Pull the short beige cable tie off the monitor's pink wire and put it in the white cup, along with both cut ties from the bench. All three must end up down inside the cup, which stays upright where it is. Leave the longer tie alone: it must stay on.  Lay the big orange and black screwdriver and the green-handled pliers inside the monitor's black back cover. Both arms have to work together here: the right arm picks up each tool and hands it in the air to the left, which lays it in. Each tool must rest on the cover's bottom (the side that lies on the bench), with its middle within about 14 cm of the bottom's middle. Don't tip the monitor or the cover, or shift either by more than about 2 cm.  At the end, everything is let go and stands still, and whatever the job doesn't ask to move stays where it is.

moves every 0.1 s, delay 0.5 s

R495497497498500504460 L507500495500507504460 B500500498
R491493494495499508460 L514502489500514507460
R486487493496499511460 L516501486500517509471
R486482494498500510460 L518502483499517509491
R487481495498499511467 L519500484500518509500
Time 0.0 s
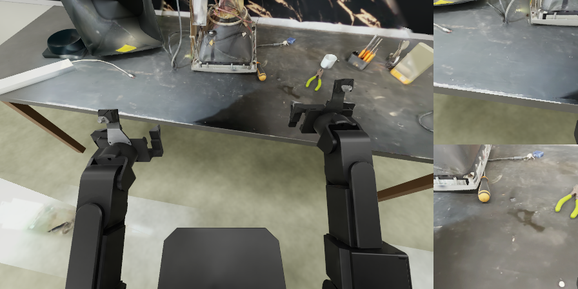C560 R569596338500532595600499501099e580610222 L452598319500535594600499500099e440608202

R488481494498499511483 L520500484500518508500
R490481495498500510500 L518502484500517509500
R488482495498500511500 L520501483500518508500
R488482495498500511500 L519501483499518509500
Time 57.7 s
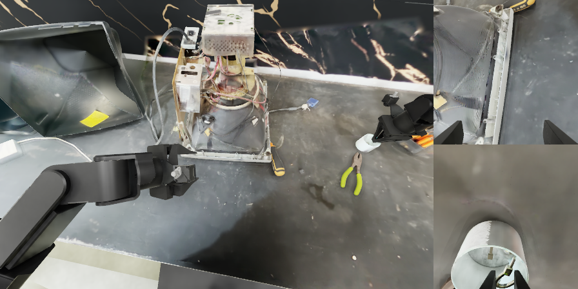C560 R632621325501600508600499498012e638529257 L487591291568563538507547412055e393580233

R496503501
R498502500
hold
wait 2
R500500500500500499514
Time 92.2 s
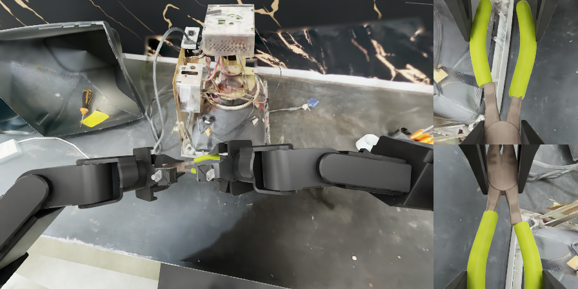C560 R495591292436569533494453588050e604565281 L479592291567562539507548412024e387574227

R505499502499502499508 L496499502
R506498501 L481501502500497500490
R507498501 L465501503500495500490
R507498503 L455504505499493502490
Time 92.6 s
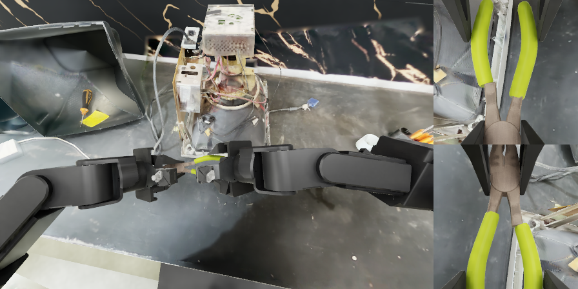C560 R495590291435569532493452588073e604565281 L479593291567563539506547412024e387574227

R508498505 L454505509499490502490
R510499506 L455506510499488500490
R511499506 L453509507498488500490
R511499506 L452509509498487501490
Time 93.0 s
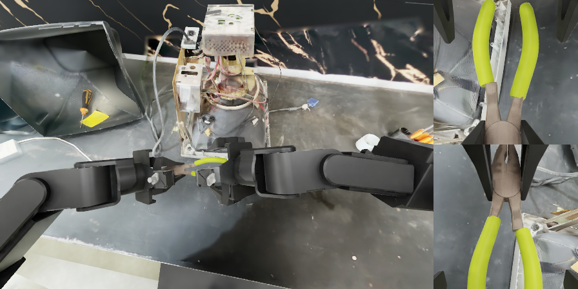C560 R495589290434569530492453588081e604565281 L478592289570560538508546412024e386573224

R510498506 L451508511498485500490
R510498506 L455507510498486499490
R511498506 L455508512497485499490
R512499506 L455507516497483498490
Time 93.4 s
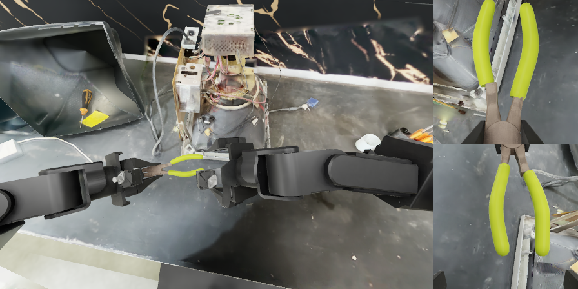C560 R495588288434569530492454588081e604564281 L464593290568559544520544412024e379563214

R511499507 L463505515499487499490
R511499507 L467505518499486498490
R511498507 L466505523498482497490
R513498508 L466506530497479496490
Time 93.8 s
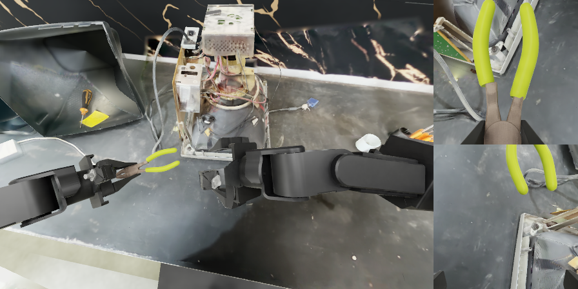C560 R497587288434569530492454588081e606563280 L450596292561558554537540416024e377557204

R513498508 L469506532497480495490
R513498508 L472502536499480495490
R513497508 L474505534498480495490
R513497508 L476506532498481494490
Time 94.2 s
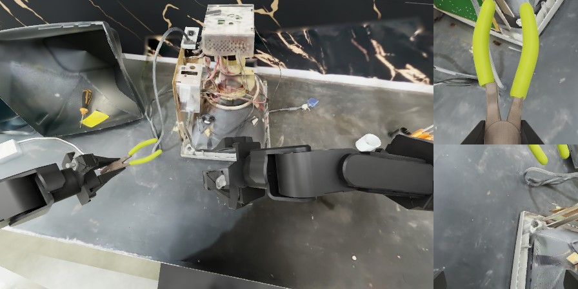C560 R498585287434569530492454588081e607562280 L438598297552558562553535423024e378556200

R513497509 L477506532498482494490
R512498507 L475506532498481495490
R513498507 L476505532498481494490
R512497506 L478505532498481494490
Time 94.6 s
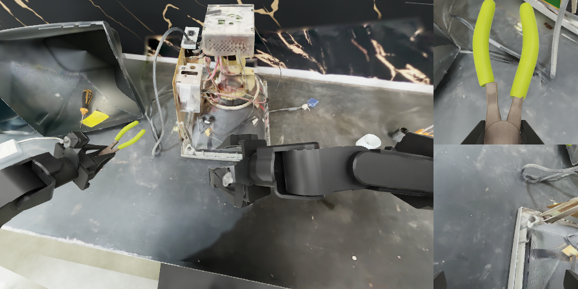C560 R501584288434569530492454588081e610560279 L427600308537559572575527440024e382563202

R512496506 L477505532498481494490
R512496506 L477505532498482494490
R512497506 L476506532497482495490
R513497508 L476507534498483496490
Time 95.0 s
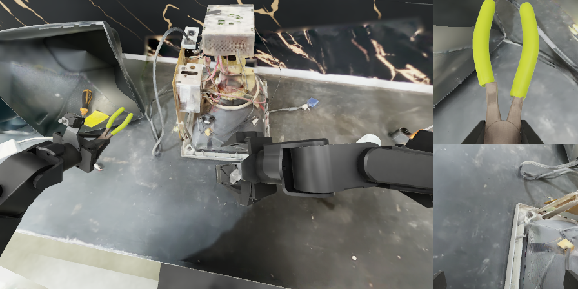C560 R503582288434569530492454588081e612558279 L419602319521559578590519461024e387572207

R512498508 L477507536498485496490
R510499508 L483507525498490497490
R510499507 L482508525499492499490
R511499507 L480511529499492499490
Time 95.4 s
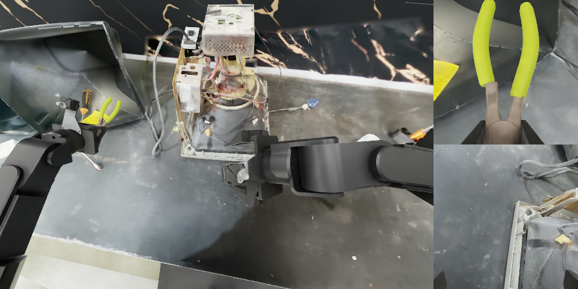C560 R505581288434569530492454588081e614556278 L411604330506561579599509485024e394581215

R511499508501503499500e509495493 L480510532499492498490
R511499508 L480511532499493499490
R511500507 L481515532498494499490
R511501506 L482517530498494499490
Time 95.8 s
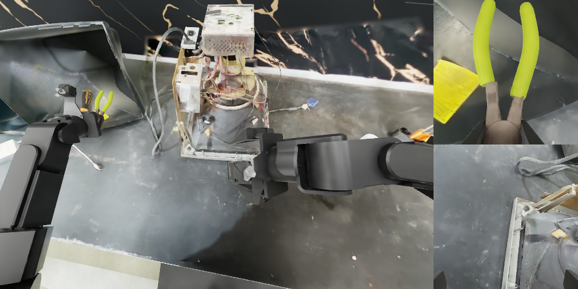C560 R507579288434569530492454589081e617554277 L404607342496563577600503503024e400586228

R511501506 L484516527499495500490
R510500506 L486517522498496500490
R511499507 L488515519498497500490
R509499507 L490509513
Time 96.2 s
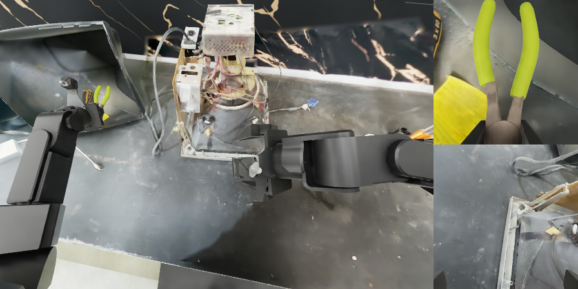C560 R509578289434568531493453588081e618553276 L399612354491564576599500512024e402586238

R509499508 L491508509
R509500507 L493508509
R510500508 L494507509
R509500507 L495505509
